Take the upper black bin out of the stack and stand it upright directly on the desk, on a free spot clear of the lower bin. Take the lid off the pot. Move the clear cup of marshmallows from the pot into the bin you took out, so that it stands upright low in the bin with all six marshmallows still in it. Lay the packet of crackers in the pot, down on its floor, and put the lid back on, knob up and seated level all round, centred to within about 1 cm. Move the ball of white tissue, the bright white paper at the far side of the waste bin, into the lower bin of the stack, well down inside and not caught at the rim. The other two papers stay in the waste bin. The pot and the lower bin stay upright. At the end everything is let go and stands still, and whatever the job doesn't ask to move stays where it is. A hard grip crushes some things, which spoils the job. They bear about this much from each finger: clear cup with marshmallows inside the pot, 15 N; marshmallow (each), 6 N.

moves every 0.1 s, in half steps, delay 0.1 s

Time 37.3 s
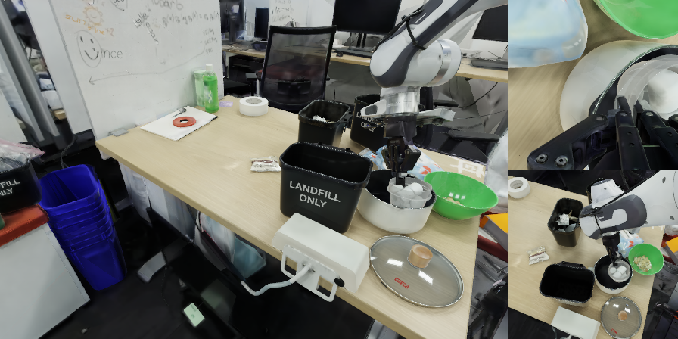C533 R595602390506588453506453412007e618468331

R489480495
R490482492
R491484491
R491486491
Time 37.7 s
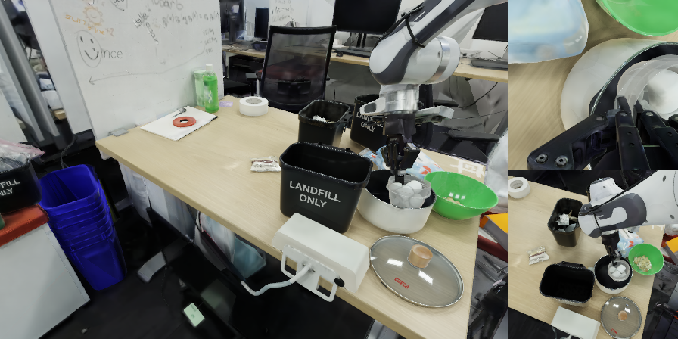C533 R595601390506588453507453412007e618467331

R493486490
R494486492
R497490492
R500494493
R503500493
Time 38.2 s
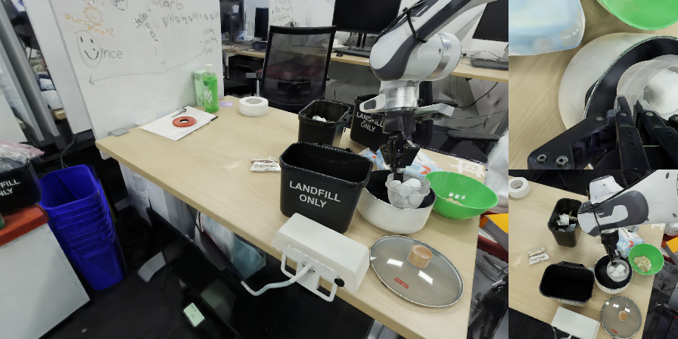C533 R593599390504588453507453412007e618467330

R503502493
R501504494
hold
hold
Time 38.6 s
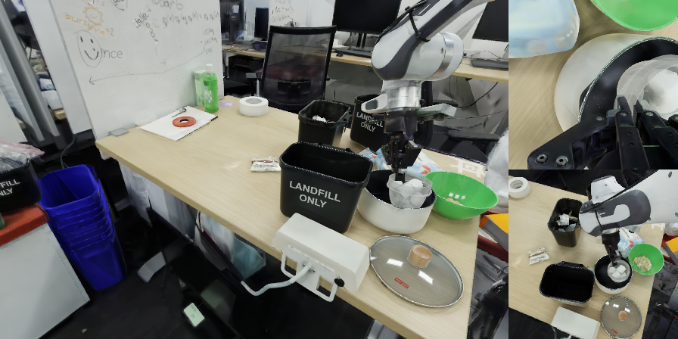C533 R594599389504588452506452412007e619466330

hold
R501502504
R501502504
R501502504
R501502504
R501502504
R501502504
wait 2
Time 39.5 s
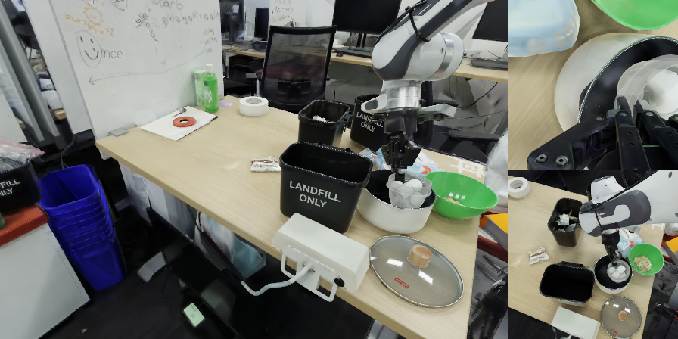C533 R594599389504588453507453412007e619466330

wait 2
R504482495
R505462489
R505426489
R505394489
R504370488
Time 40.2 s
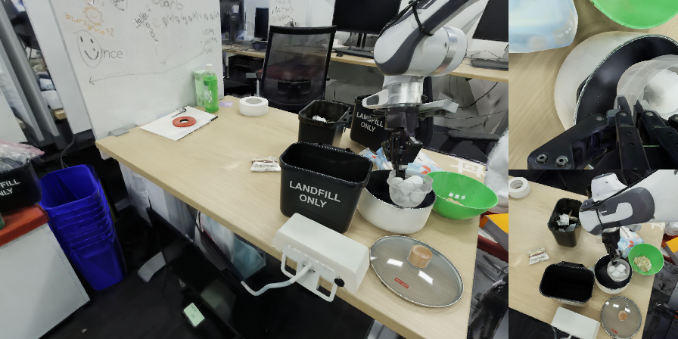C533 R593594389503589454507454411007e620463327

R505360487
R494366485497504495500
R483376483497510492500
R471406483498534490500
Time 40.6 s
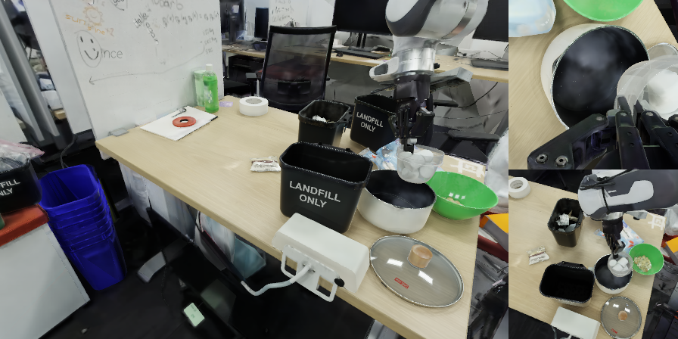C533 R592574388501589455508455411007e623457319

R464430486498556487500
R451450486498574487500
R447460481498584487500
R440464476499588488500
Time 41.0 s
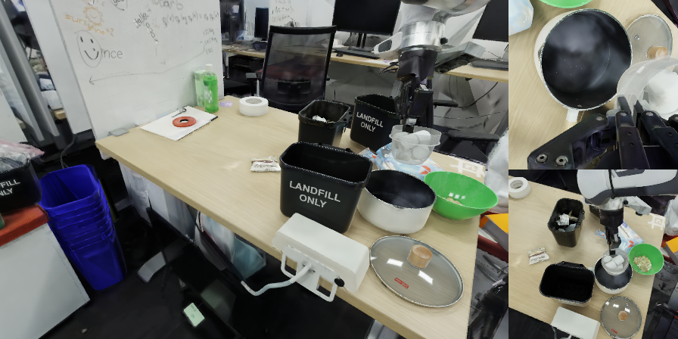C533 R585565387491590457479456413007e625453313

R433466478502592486500
R431466475504592488500
R429464472505594487500
R429464469505594487500
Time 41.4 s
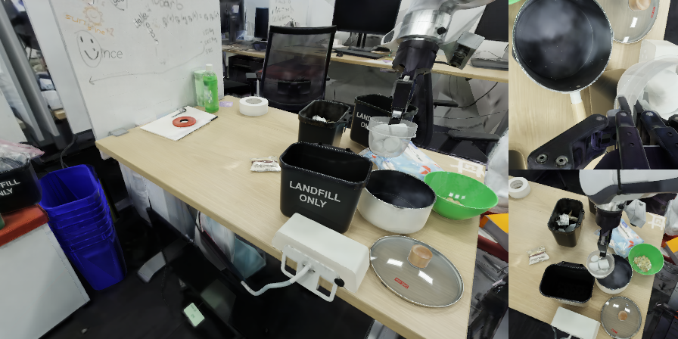C533 R575561386477591466441459431007e627449306

R431464468504594488500
R432464465504594488500
R430464466503594490500
R430464466503594490500
